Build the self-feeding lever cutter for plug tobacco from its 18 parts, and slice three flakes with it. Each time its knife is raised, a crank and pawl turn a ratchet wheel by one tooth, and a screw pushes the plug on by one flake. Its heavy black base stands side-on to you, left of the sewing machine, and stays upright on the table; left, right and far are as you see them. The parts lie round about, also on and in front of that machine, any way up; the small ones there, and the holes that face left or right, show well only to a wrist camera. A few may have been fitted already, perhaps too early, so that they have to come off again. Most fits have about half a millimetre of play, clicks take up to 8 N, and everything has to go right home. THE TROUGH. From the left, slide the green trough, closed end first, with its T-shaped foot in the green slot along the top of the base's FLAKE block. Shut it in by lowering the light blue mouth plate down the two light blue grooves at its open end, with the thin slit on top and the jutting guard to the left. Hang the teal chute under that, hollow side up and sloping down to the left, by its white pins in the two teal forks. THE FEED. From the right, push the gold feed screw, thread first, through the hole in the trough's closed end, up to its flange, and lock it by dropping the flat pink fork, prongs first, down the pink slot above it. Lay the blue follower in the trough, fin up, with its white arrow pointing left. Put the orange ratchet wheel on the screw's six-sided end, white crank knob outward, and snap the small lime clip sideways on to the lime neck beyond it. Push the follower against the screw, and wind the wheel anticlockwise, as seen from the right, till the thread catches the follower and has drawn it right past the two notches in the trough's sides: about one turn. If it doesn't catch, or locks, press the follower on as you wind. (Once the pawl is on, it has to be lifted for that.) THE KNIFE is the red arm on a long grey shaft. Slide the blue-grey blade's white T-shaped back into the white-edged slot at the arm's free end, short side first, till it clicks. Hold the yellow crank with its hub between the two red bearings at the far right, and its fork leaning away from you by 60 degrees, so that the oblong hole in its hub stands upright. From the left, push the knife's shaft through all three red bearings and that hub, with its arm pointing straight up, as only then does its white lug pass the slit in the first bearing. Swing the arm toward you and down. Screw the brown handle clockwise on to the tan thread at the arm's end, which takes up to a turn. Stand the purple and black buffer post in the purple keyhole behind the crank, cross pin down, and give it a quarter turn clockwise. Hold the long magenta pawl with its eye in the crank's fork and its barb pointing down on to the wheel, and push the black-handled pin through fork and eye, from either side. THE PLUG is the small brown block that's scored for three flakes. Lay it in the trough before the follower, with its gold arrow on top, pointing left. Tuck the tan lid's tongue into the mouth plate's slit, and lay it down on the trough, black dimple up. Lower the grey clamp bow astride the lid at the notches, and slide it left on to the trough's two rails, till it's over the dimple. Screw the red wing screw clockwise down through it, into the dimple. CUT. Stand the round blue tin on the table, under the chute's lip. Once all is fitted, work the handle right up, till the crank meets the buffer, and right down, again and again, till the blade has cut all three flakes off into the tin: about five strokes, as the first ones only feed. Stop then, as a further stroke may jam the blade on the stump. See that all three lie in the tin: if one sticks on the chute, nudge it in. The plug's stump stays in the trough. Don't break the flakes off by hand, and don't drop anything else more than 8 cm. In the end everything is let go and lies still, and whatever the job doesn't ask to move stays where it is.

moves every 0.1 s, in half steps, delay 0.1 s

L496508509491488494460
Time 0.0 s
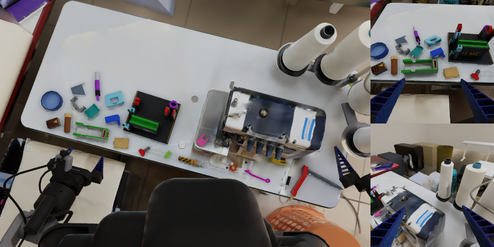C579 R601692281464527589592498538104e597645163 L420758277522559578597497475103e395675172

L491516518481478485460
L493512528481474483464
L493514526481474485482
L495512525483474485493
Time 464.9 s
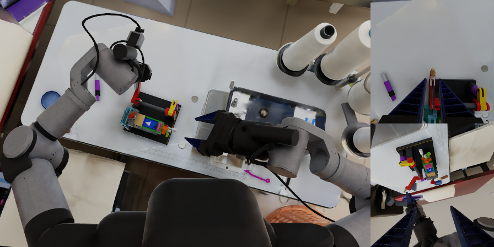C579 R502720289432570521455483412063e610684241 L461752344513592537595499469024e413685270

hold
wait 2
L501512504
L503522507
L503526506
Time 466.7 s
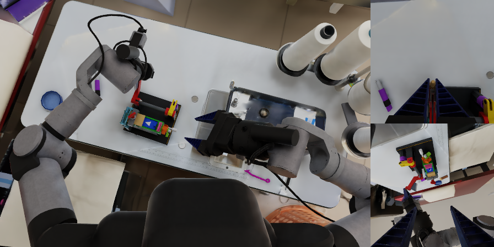C579 R502720289432570521455483412063e610684241 L462759348513592538595499469011e417687270

L499504496498500500489
L499504496498500500489
L499504496498500500489
L499504496
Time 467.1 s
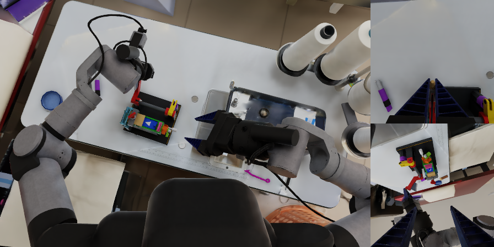C579 R502720289432570521455483412063e610684241 L462759348513592538595499469012e417687270

L499504496
L499504496
L500504498
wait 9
L495478487506500499490
L493456475510500498490
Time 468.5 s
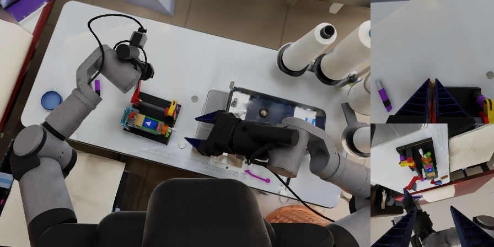C579 R502720289432570521455483412063e610684241 L462758347514591539595499469012e414687269

L489450463511502496490
L488454459511502496490
L485460454512502498490
L485464450514502497490
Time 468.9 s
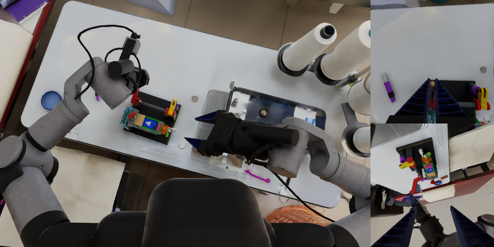C579 R502720289432570521455483412063e610684241 L459749340516587547595499469012e404686262

L482472446511500496490
L481480442511500496490
L480488439511502496490
L480496437509502496490
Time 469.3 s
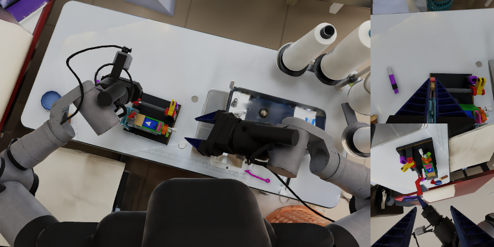C579 R502720289432570521455483412063e610684241 L456743329519581555595500468012e393686251

L480506435509500496490
L480512437509500496492
L480520437509500496494
L486514448513502495500
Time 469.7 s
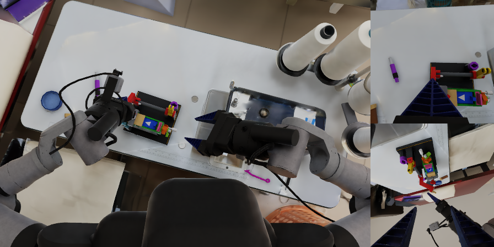C579 R502720289432570521455483412063e610684241 L451746317520577561595500469000e386685239

L500500500500500500500
L500500500500500500500
L499488506508502499500
L498504488
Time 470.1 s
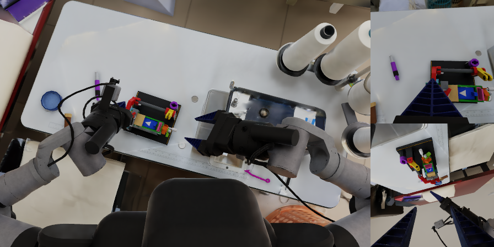C579 R502720289432570521455483412063e610684241 L450748313521576561595499469000e385685234

L503492506
L503492506
L503492506
L478506502506496499536
L451522497506492499536
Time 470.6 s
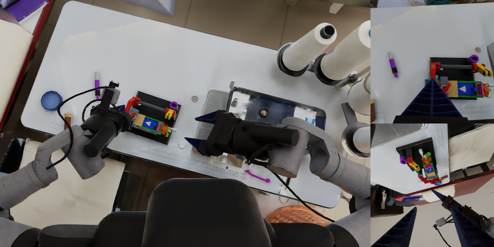C579 R502720289432570521455483412063e610684241 L449748314521574563595499469009e383684230

L432540486502490502526
L458524494502494502507
L460524491502494500500
L448526493506492499500
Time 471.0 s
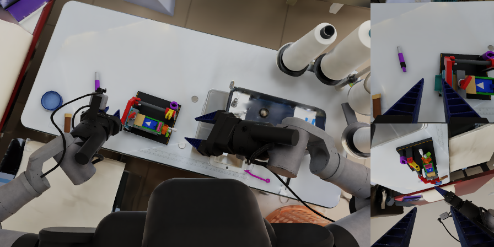C579 R502720289432570521455483412063e610684241 L440753312519573566596499474034e381683223

L430540487502490502500
L458524492502494500500
L458522494502494500500
L448528491504492499500
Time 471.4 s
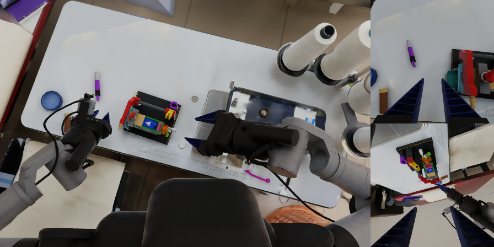C579 R502720289432570521455483412063e610684241 L430759310515571568598500478034e380682216

L432538486504490501500
L458524492502494500500
L458524494502494500500
L448526493504492499500
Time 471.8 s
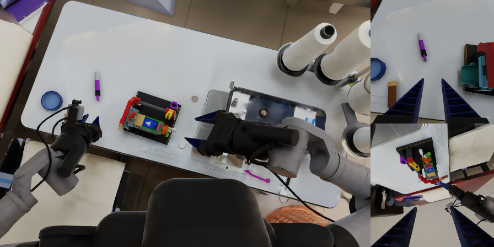C579 R502720289432570521455483412063e610684241 L420765309512569571599500483034e381682211

L432538486502488500500
L458522494502494500500
L458524494502494502500
L448528493504492501500
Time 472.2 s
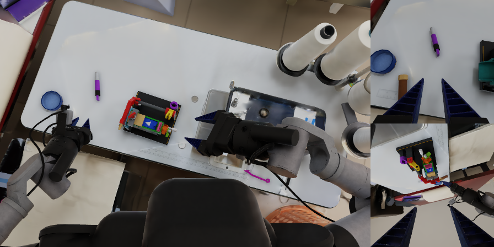C579 R502720289432570521455483412063e610684241 L410770307509568572599500488034e382683207

L436536485504490499500
L458522492502494500500
L464518492500494500500
L469516498502496500500
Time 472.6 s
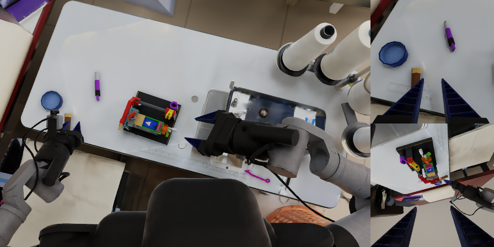C579 R502720289432570521455483412063e610684241 L400776305505567574600500493034e384686203

L469518496502496500500
L475514495502496500500
L479510496
L483508497502498502500
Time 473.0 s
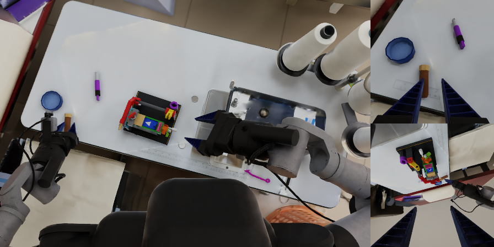C579 R502720289432570521455483412063e610684241 L395779304504566575600499496034e385688202

L486506499
L489506498
L490504500500498500500
L490504500
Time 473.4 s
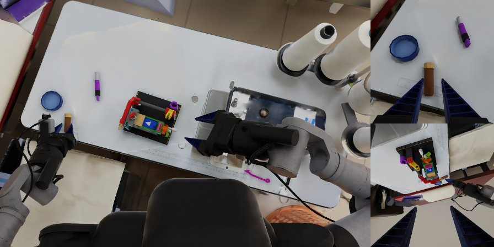C579 R502720289432570521455483412063e610684241 L393780304502566575600500497034e386688202

L492504501
L492502501
hold
hold
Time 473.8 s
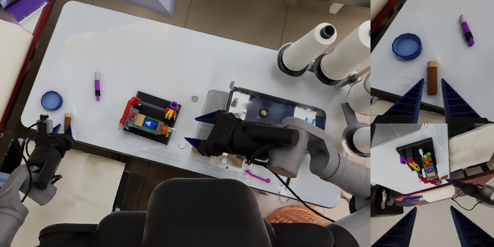C579 R502720289432570521455483412063e610684241 L391781303502566575600500497034e386689202

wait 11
L499512506500498500500
L500522510
L501522508498498500500
L501516506
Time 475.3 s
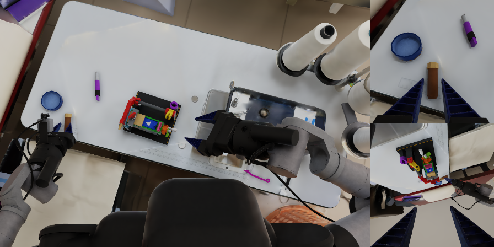C579 R502720289432570521455483412063e610684241 L391783305501566575600500499034e387691204

L501512508
L501512506
L501508504
L501508504
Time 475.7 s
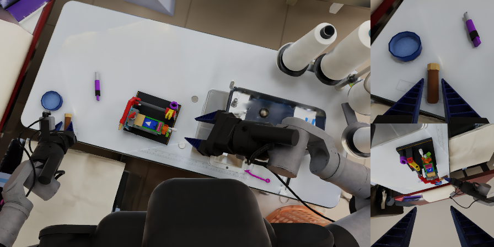C579 R502720289432570521455483412063e610684241 L391785307501566575600500499034e387693206

L501508506
L501508506
L503508506
L503506504
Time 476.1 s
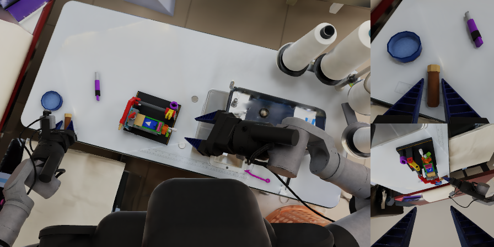C579 R502720289432570521455483412063e610684241 L391786308501566575600500499034e388693207

L502504502500500498465
L502502500500500500465
L502502498500500500479
L502502498500500500480
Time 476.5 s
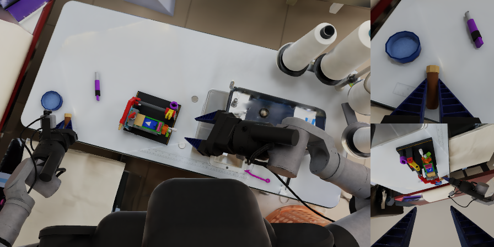C579 R502720289432570521455483412063e610684241 L391787308501566575600500499021e388693208

L500502498500500500480
L500502498500500500480
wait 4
L500486498497494494490
L499472496495486487490
L502476502496480478490
L502488502497476474490
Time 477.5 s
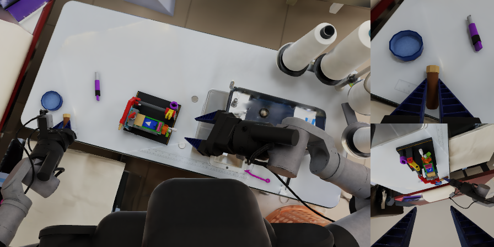C579 R502720289432570521455483412063e610684241 L391784307500568573599490509021e386691207

L500494502497474474490
L500492502499474474490
L500494502499474472490
L502494502497474472490
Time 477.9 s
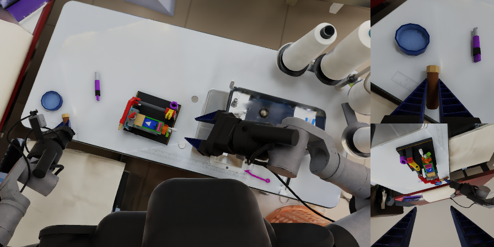C579 R502720289432570521455483412063e610684241 L391784307500569572593473526021e386690207

L500492502497474474490
L501492504497474472490
L500494500497474472490
L500494502497474474490
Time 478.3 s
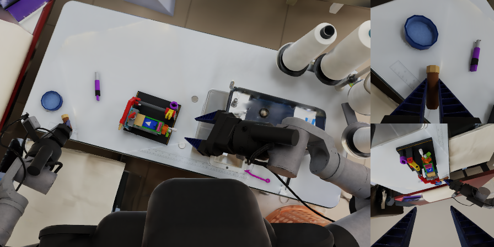C579 R502720289432570521455483412063e610684241 L391783307500571570578456544021e385689207

L502494502497472472490
L502494502497472472490
L500494500497474474490
L502494500497474472490
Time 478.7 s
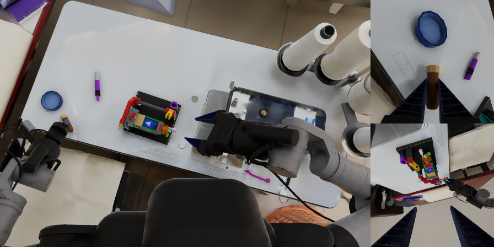C579 R502720289432570521455483412063e610684241 L391782306501573568555442561021e385689206

L502494500497474472490
L500494502497474474490
L500494500495472474490
L502494500495472472490
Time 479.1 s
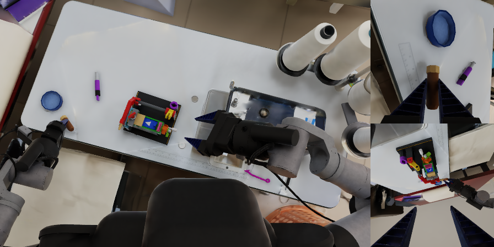C579 R502720289432570521455483412063e610684241 L391782306502575566529436571021e385689206

L502492502497474472490
L500494502497474474490
L500494500497472474490
L502496500497472472490
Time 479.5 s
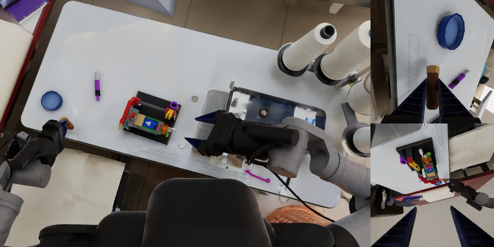C579 R502720289432570521455483412063e610684241 L392781305504576565501435576021e385689205

L502494500497474472490
L500494500497474472490
L500496498495472474490e510512490
L500496498495472474490e514516487
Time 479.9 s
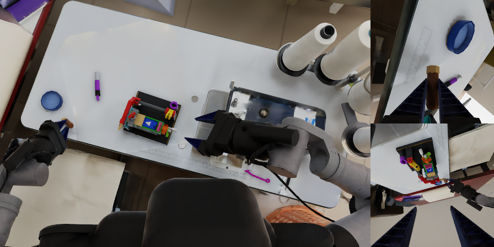C579 R502720289432570521455483412063e610684241 L392781304507577564472440575021e386690204

L504494501497474472490
L502494502497472472490
L500498500497472472490
L502498500497474474490
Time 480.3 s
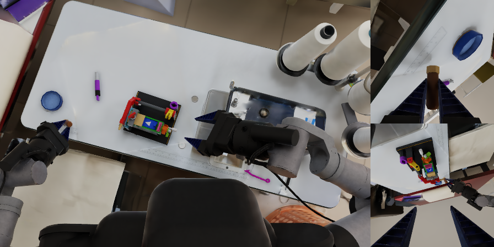C579 R502720289432570521455483412063e610684241 L393780304510577563446451568021e389693202

L500498500495472474490
L504498499497472472490
L504496499497474472490
L500498498495472472490
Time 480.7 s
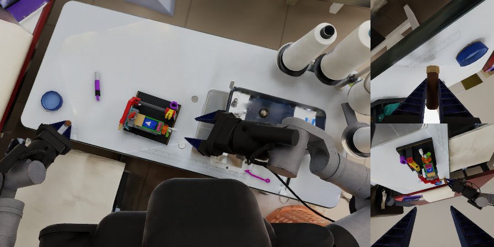C579 R502720289432570521455483412063e610684241 L394780303512577563425466556021e391695200

L500498500497472474490
L502500500497474474490
L502500498497474472490
L502498500497472472490
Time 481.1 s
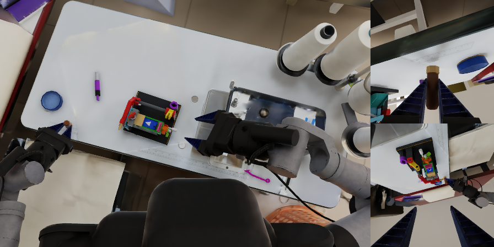C579 R502720289432570521455483412063e610684241 L394780303515576564410483540021e393697199

L502502500495472472490
L502502500495474474490
L500500502499484484490
L501498504
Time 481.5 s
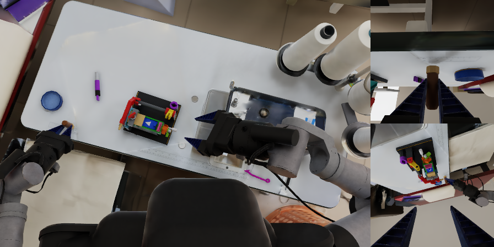C579 R502720289432570521455483412063e610684241 L394781302516575564403500524021e394698198

hold
L501496504
L501496504
L501496504
L500496502
hold
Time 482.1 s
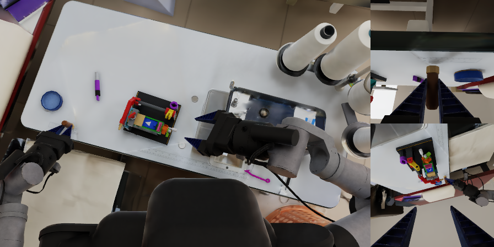C579 R502720289432570521455483412063e610684241 L394781302516575565403501524021e395699198

hold
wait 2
L500504500
L500510500
L500512500500502502490
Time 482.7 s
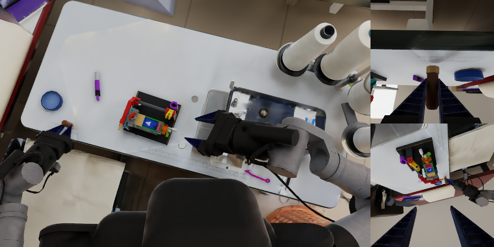C579 R502720289432570521455483412063e610684241 L394782302516575565403500524021e395699198

L502510500
L500510502
L500510502
L500506502
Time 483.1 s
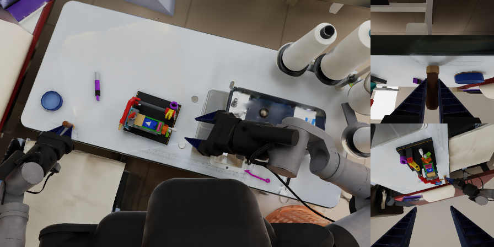C579 R502720289432570521455483412063e610684241 L394784302516575565403500525021e395700199

hold
hold
hold
L502502502502500500514
L502500500502500500512
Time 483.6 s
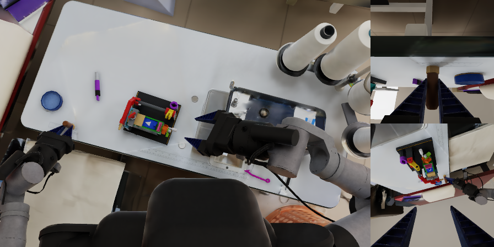C579 R502720289432570521455483412063e610684241 L394784303517574565403499525021e396700199

L500500500500500500509
hold
hold
hold
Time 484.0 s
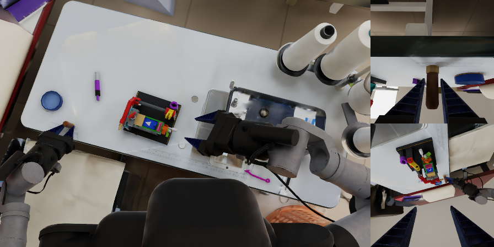C579 R502720289432570521455483412063e610684241 L394784302516574565403500525031e396700198

L498488488
L496476476
L490478469
L493486471
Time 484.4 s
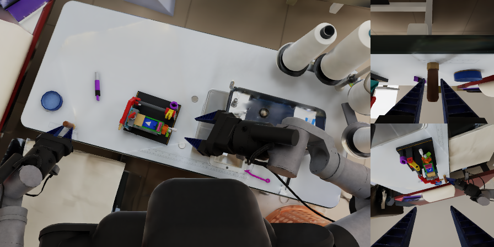C579 R502720289432570521455483412063e610684241 L393781299516574565403499525031e395698195

L493492475
L497494486
L496498489
L495500487
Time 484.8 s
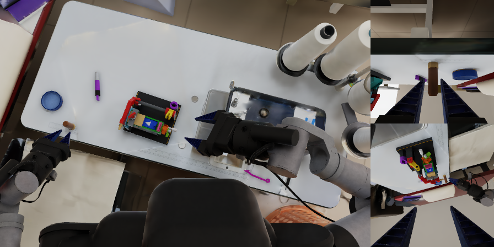C579 R502720289432570521455483412063e610684241 L393779296517574565403499525031e395696192

L495502485
L497500486
L498500488
L498500488
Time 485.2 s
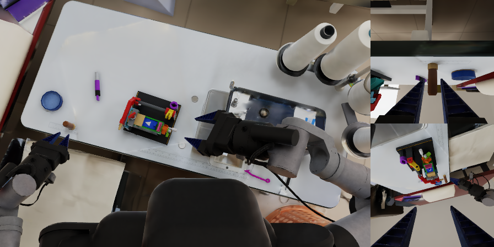C579 R502720289432570521455483412063e610684241 L392779294516574565403499525031e395695190

L498500488
L498500490
L501502496
hold
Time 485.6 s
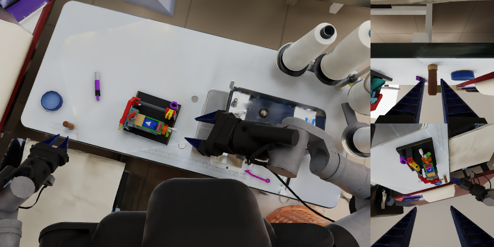C579 R502720289432570521455483412063e610684241 L391779292516574565403499525031e395695190

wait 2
L503494504498504502500e493494503
L505476513495520507500e471478520
L509454527491538516500e446456540
L508436531486550525500e434434559
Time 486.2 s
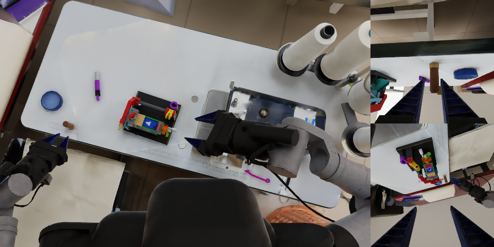C579 R502720289432570521455483412063e610684241 L392775294520578559408495538031e390689194

L506430523483556532500e433420567
L496430513480554534500e442412570
L489436504478548535500e455414565
L484448501483536530500e471426554
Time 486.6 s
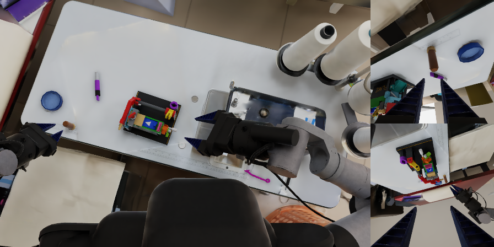C579 R502720289432570521455483412063e610684241 L391763297520589541428485568031e379676204

L488468500489522518500e483452532
L495488497495508507500e494482513
hold
hold
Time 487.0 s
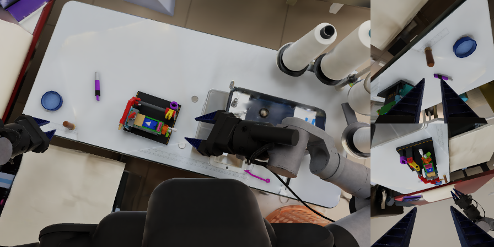C579 R502720289432570521455483412063e610684241 L390757297515593533439482578031e376667211

hold
hold
L498504502498504502500e501506504
L493516503496514509500e505526513
L491530506491526516500e511550526
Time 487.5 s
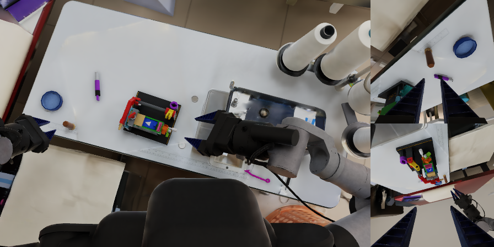C579 R502720289432570521455483412063e610684241 L389758297514594531444481581031e377670213

L494540509486534521500e520566543
L503544516482542522500e528574562
L516540519477546520500e537572577
L524528522475544521500e542562586
